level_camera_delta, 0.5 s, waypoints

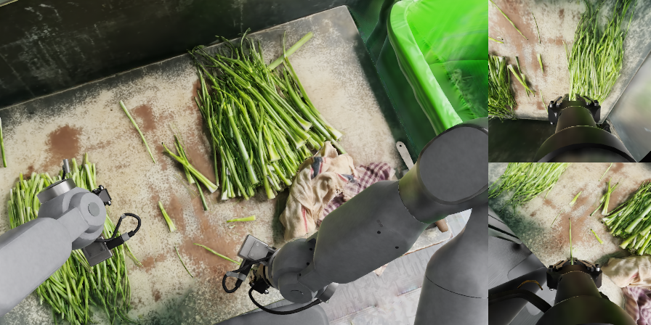R 21 1154 149, -24 96 12, 44 0 90, 5. L -316 1061 283, -18 92 35, -88 0 -47, 19. Camera 1163, 0 95 32, 100 0 0

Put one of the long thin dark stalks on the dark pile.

R502481499500500500495 L500500500500500500499
